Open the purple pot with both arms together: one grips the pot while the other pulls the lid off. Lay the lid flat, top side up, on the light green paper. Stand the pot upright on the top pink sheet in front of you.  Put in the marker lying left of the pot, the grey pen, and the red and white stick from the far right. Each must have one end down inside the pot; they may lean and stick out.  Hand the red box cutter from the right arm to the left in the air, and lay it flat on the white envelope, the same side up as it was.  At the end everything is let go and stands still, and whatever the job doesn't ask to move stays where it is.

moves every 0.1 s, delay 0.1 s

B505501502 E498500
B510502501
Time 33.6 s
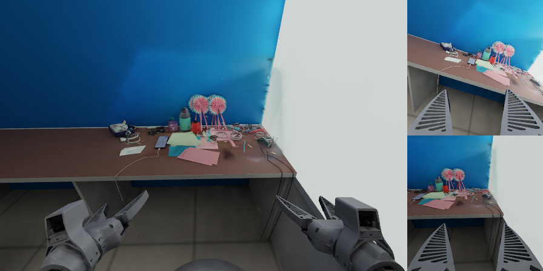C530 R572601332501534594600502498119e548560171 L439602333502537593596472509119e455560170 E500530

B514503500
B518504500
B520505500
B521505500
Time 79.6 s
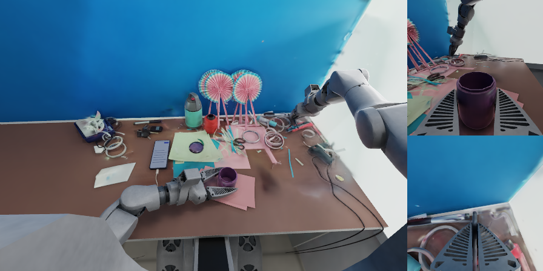C547 R628652425506583555599502486010e586561308 L527644326589530534535502406083e417590222 E500547

R498473495502499501491
R493465491503497502491
R484472482506493504491
R474481476510489507491
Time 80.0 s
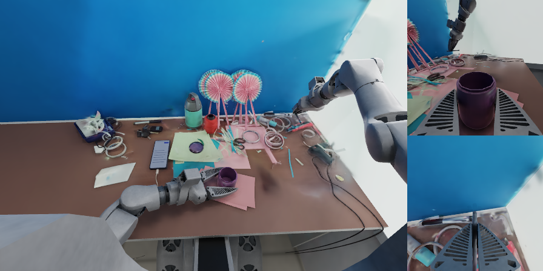C547 R626642423504582557599504488010e590565304 L527644326589530534535502406083e417590222 E500547

R461493465513484510491
R453497459516482512491
R450497456517481512491
R448497454517482511491
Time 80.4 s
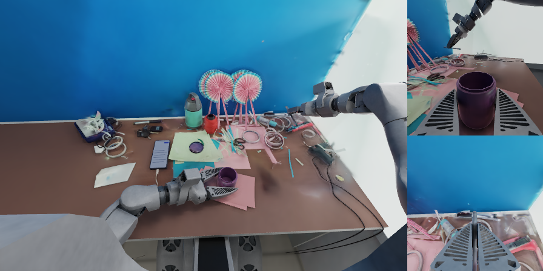C547 R612633414480568571598519510010e601581280 L527644326589530534535502406083e417590222 E500547

R449493456517485509491
R449490457517487508491
R447486457517490507491
R448483457517493506491
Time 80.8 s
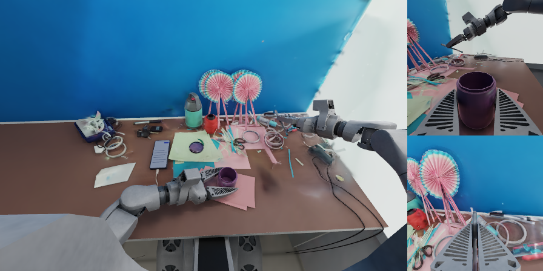C547 R589628396454542579589525539010e602590249 L527644326589530534535502406083e417590222 E500547

R449481457516494505491
R453480458516495503491
R453478459516497502491
R450477459515498502491
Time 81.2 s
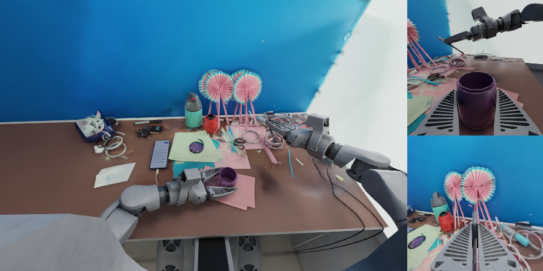C547 R570620380446520582584519551010e593594227 L527644326589530534535502406083e417590222 E500547

R450478460514498502491
R453478462514499501491
R452478463513499502491
R450478463512499502491
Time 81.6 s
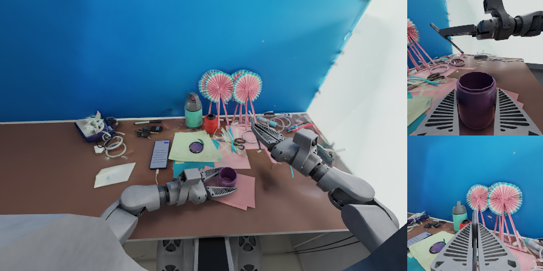C547 R549612364443503582582510556010e581592210 L527644326589530534535502406083e417590222 E500547

R449480464511500503491
R448480465511500504491
R449482467511499504491
R450485468510499504491
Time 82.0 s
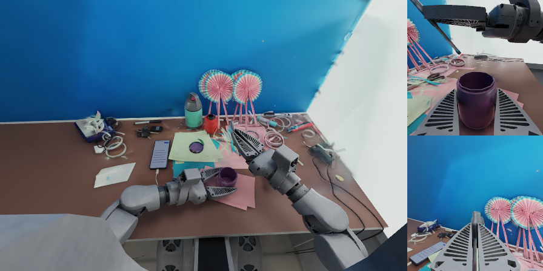C547 R529605351442490581581505558010e570589200 L527644326589530534535502406083e417590222 E500547

R461494470508500503491
R471503472507500503491
R487511480504500502491
R500514487
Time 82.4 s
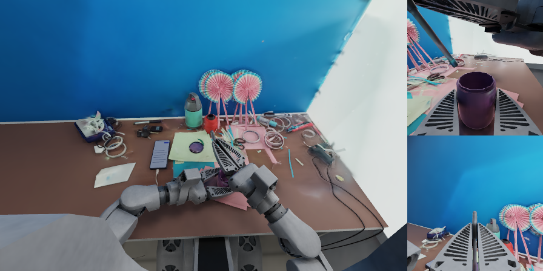C547 R511605338442478578580502560010e561587196 L527644326589530534535502406083e417590222 E500547

R503506495
R501498499
R501494501
R501494501
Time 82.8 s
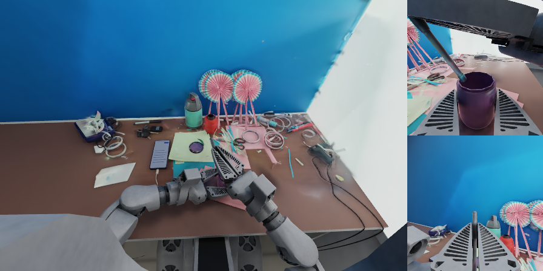C547 R511609335442478578580502560010e560587196 L527644326589530534535502406083e417590222 E500547

R501494501
R501495501
R501495501
R501497500
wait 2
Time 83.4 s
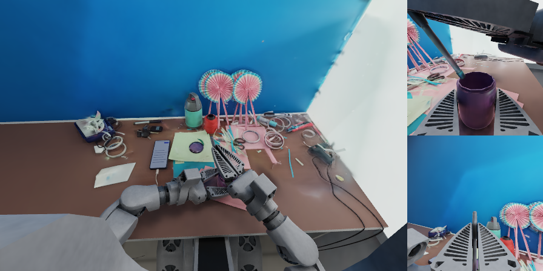C547 R512608335442477578580502560010e560587196 L527644326589530534535502406083e417590222 E500547

hold
R502505498500502499507
R505509495501503499500
R507518492500503499500
R508524491
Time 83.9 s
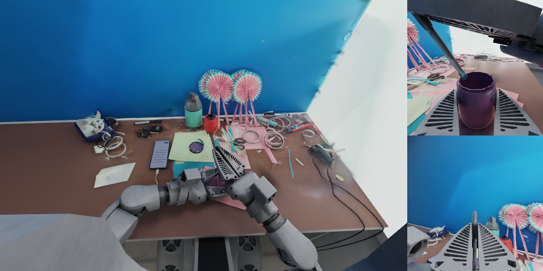C547 R513609334443476579581501558010e559587196 L527644326589530534535502406083e417590222 E500547

R507525491
R508523492
R507521493
R506519494
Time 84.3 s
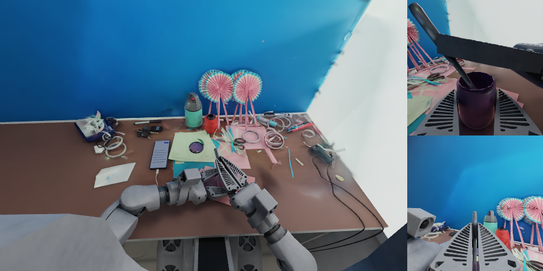C547 R515618330444477580582501558010e560588198 L527644326589530534535502406083e417590222 E500547

R505514495
R503510496
R501506498
R500502500
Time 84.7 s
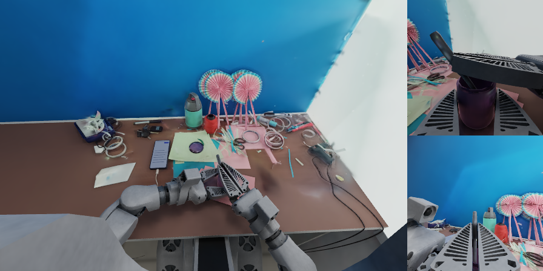C547 R517624328444477580582500557010e560590201 L527644326589530534535502406083e417590222 E500547

hold
hold
R500501500500500500515
R500501500500500500515
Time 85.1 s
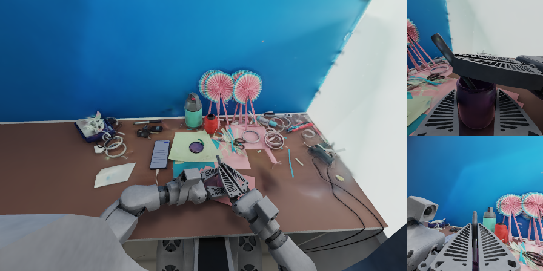C547 R517624328444477580582500557012e560590201 L527644326589530534535502406083e417590222 E500547

R500500500500500500510
hold
hold
hold
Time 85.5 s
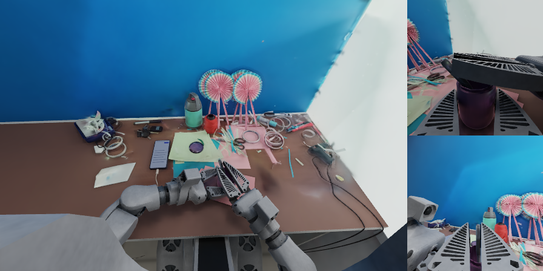C547 R517624328444477580582500557023e560590201 L527644326589530534535502406083e417590222 E500547

hold
R506495490
R513489481
R530485480497501499500
R544482484494503499500
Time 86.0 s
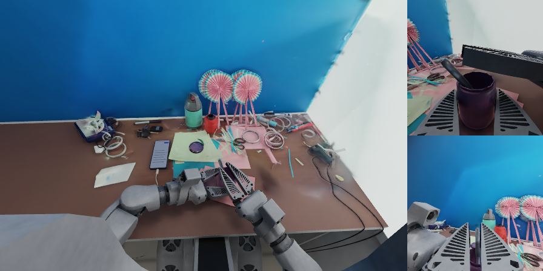C547 R521620325445476580582500557023e563587197 L527644326589530534535502406083e417590222 E500547

R550488500489504499500
R553494515486504500500
R554496522486505500500
R552497523486505499500
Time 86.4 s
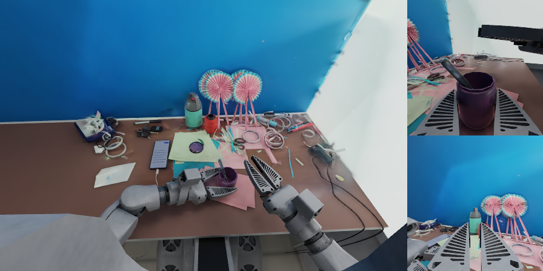C547 R543613328450487586586507551023e576578186 L527644326589530534535502406083e417590222 E500547

R552499525485506499500
R551501525484506498500
R547507525484507497500
R544511524485507497500e522495506
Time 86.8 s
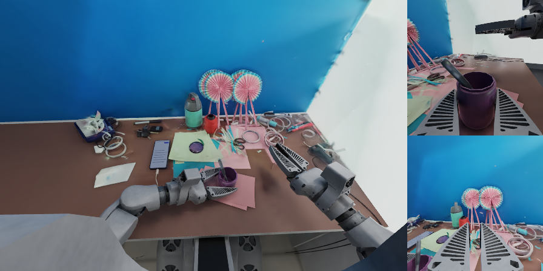C547 R566611340459505591590515540023e588572185 L527644326589530534535502406083e417590222 E500547

R546517526484509496500
R549520529482511494500
R545520529483511493500
R541520527485510493500
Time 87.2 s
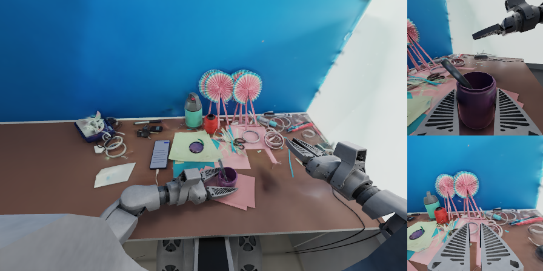C547 R586617351473529592596517522023e598572191 L527644326589530534535502406083e417590222 E500547

R545521529484510493500
R549522531484511492500
R550520530485511492500
R550517528485510492500
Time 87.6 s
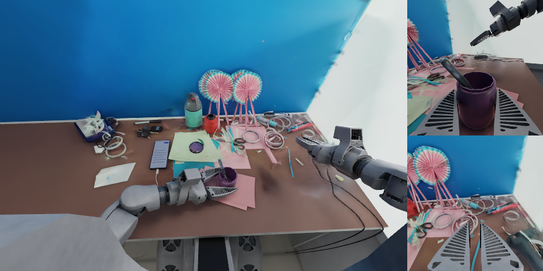C547 R602626361489549586599512506023e607577205 L527644326589530534535502406083e417590222 E500547

R553514528485509492500
R558510529485508492500e515506572
R560507528486508492500e514499572
R559504528487508493500
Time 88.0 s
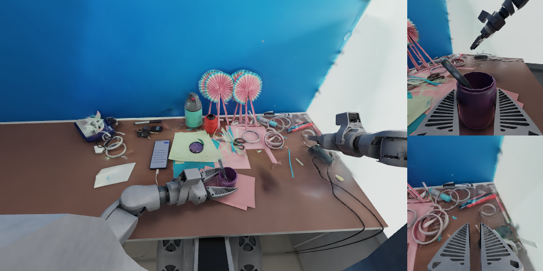C547 R625636372507570571599501490023e614580233 L527644326589530534535502406083e417590222 E500547

R552501525489507494500
R546497522492506494500
R533496516495504496500e511481532
R526496511496503497500e512481522
